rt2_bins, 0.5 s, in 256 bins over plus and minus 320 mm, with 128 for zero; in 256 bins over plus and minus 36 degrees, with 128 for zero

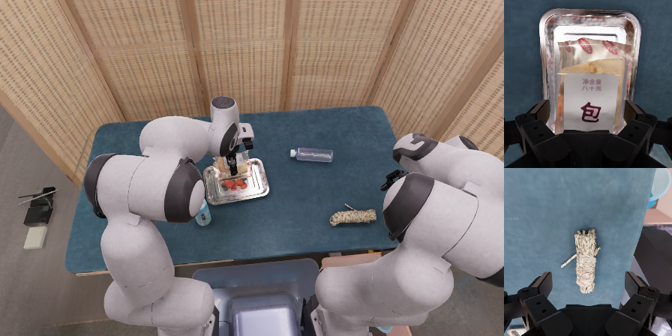R 341 -448 151, -3 34 -94, -100 -8 0, 85. L 521 102 134, -2 -1 -100, -98 -21 2, 85. Camera -139 25 1130, 54 0 -84, -2 -100 -1

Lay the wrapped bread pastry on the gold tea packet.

0 128 128 128 128 128 128 0 128 128 156 128 128 128 0
